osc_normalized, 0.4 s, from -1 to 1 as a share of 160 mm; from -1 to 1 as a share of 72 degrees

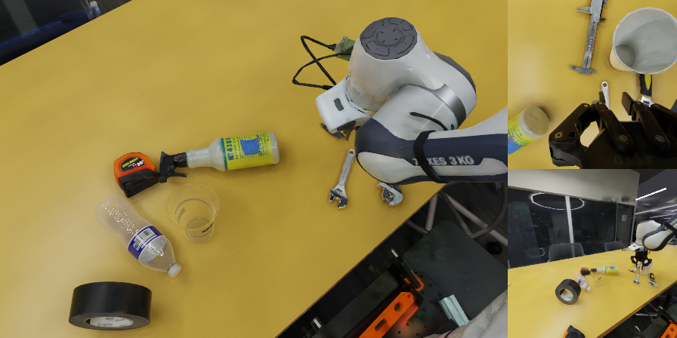R 415 -123 86, 11 -22 -97, -89 -46 0, 35. Camera 128 352 829, 41 -31 -86, -60 -80 0

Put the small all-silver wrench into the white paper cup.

[0.007, 0.009, -0.054, -0.002, 0.005, 0.040, 0.20]
